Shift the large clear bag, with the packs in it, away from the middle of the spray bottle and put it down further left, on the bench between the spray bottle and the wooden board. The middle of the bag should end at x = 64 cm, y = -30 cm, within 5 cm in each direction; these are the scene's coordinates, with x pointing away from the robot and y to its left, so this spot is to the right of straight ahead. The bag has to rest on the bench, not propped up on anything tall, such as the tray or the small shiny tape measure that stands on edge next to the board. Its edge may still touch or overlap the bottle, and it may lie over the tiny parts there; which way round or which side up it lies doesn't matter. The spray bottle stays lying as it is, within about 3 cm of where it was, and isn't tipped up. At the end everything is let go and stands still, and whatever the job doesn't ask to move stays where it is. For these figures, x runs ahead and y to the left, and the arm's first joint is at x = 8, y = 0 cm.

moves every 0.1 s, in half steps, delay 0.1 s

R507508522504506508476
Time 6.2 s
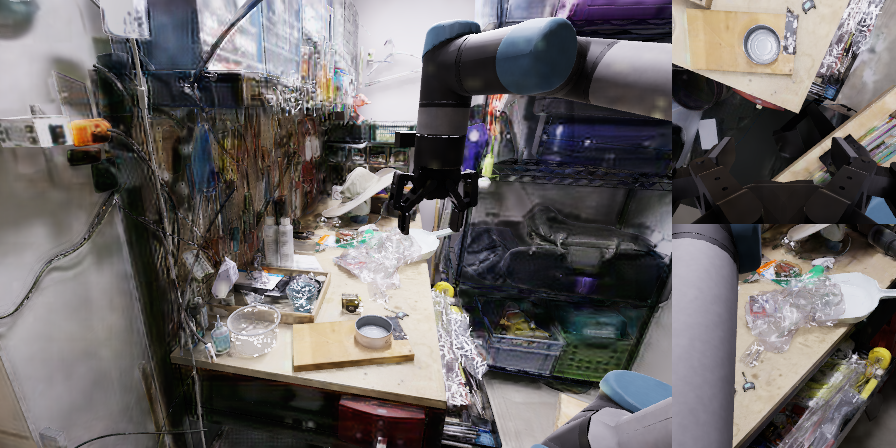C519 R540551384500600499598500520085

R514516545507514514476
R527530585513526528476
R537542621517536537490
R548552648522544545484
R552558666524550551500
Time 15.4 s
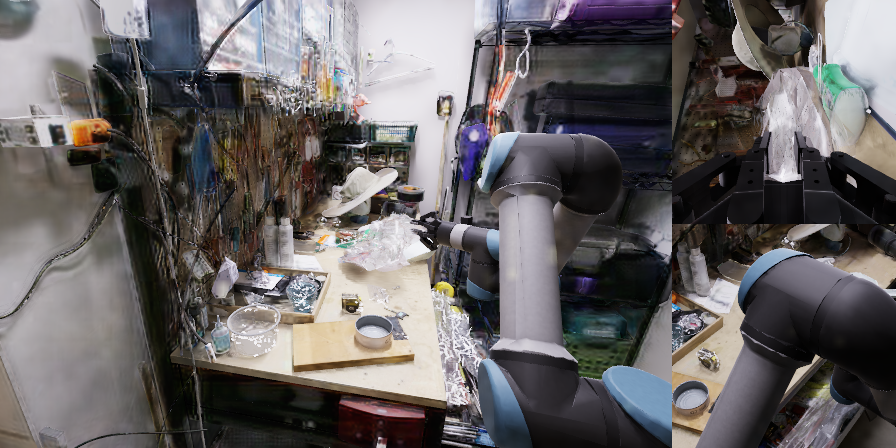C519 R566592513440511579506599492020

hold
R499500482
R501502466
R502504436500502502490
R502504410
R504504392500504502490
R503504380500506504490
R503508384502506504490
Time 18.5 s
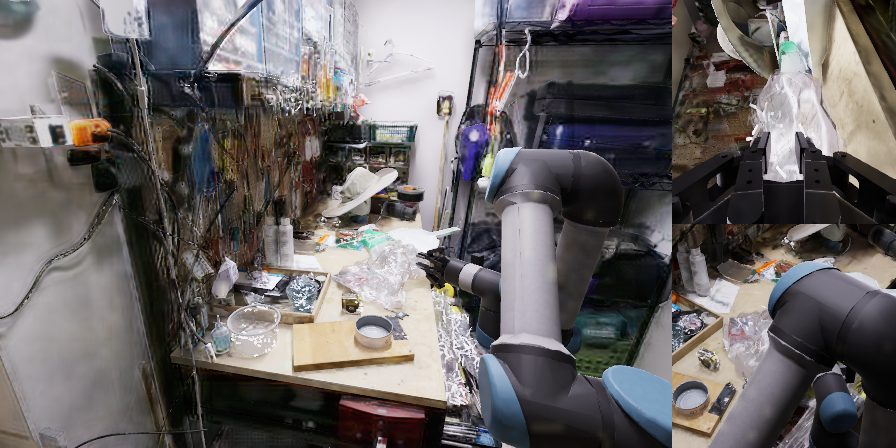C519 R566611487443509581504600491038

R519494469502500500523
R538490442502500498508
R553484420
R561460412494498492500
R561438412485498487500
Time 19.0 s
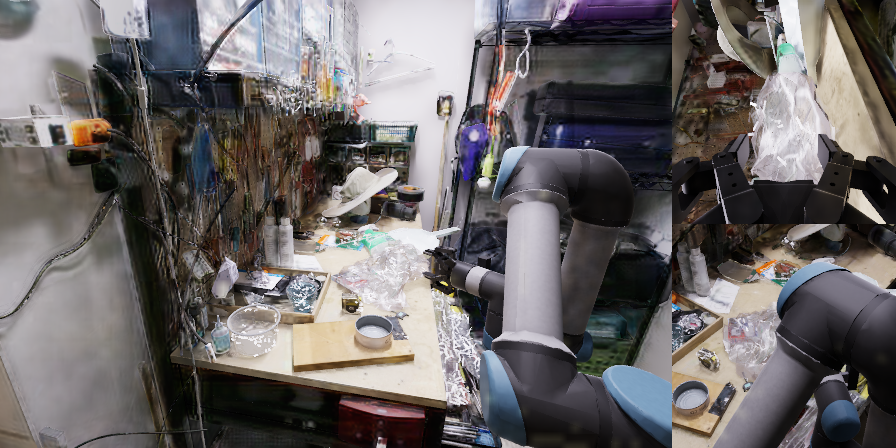C519 R571611480443510581504599490061

R551430424481498485500
R542428436481498485500
R526446455486498489500
R515462469492498492500
R507476482496500496500
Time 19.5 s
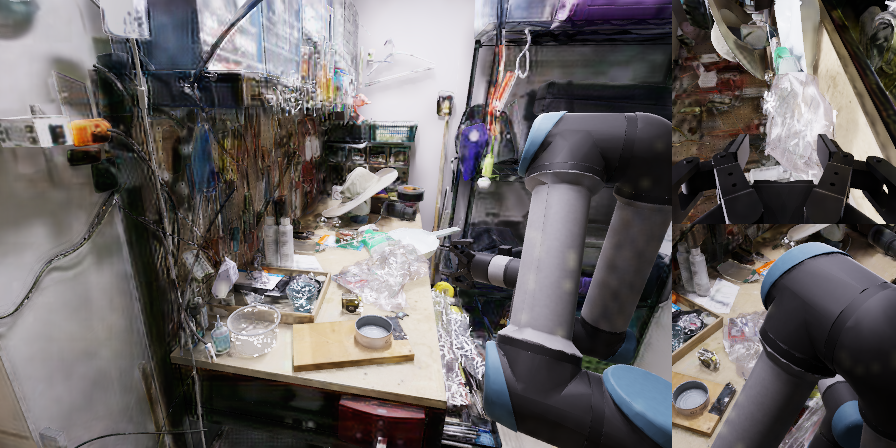C519 R578602471443521580510598481061

R502486492
R500490496
R500492498
R500494500
R500496500
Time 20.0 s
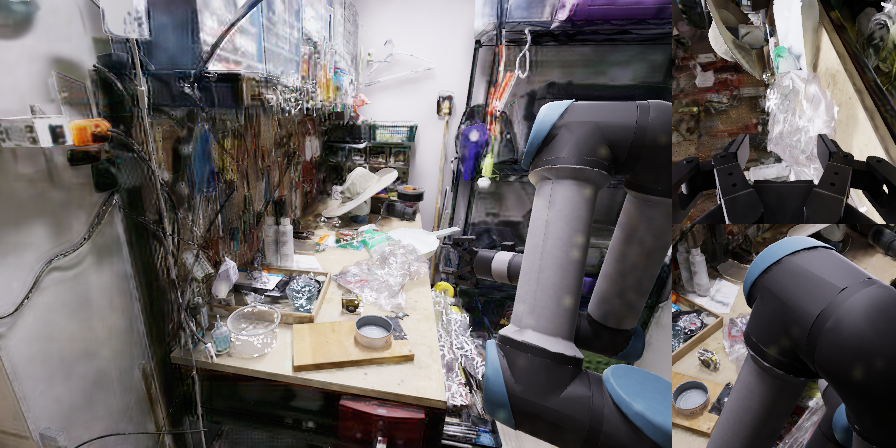C519 R578600469444523579511597480061

hold
hold
hold
hold
hold
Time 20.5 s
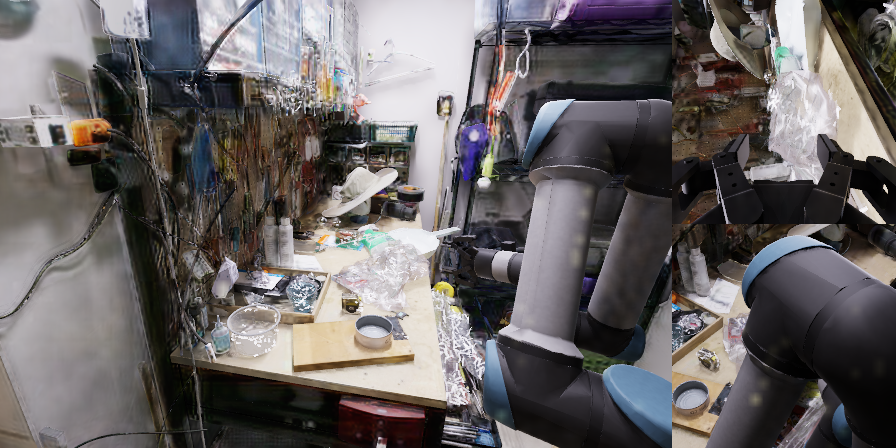C519 R578600469444523580511597480061

hold
hold
hold
hold
hold
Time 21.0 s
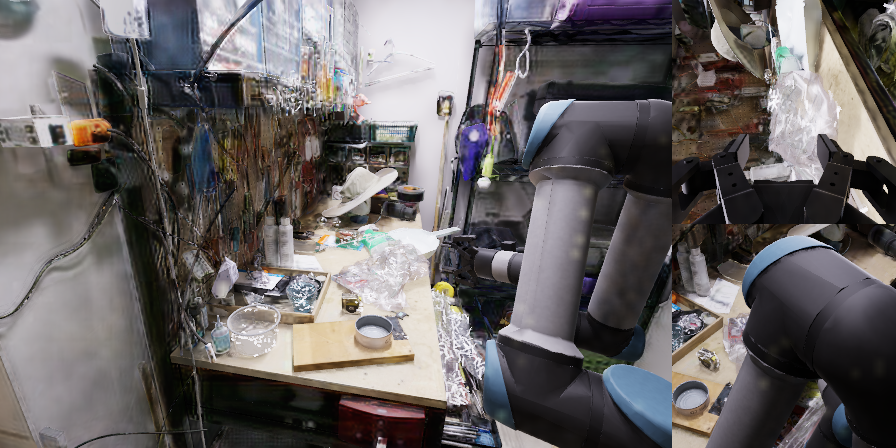C519 R578600469444522580511597481061

hold
hold
hold
hold
hold
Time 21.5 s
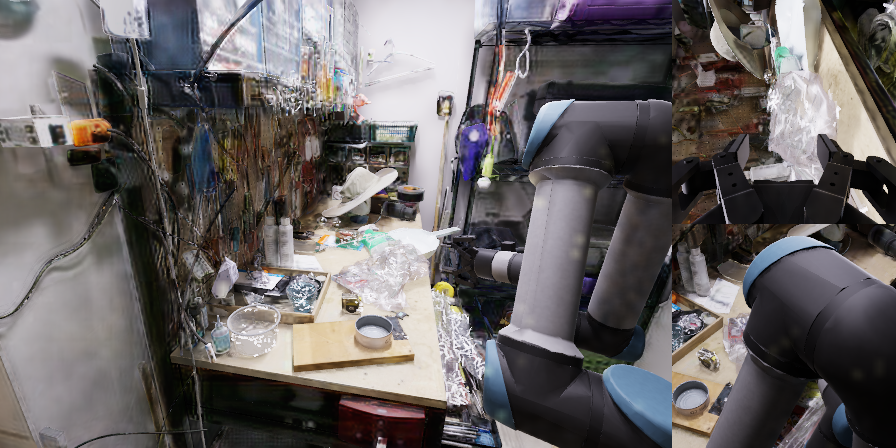C519 R578600469444522580511597480061

done
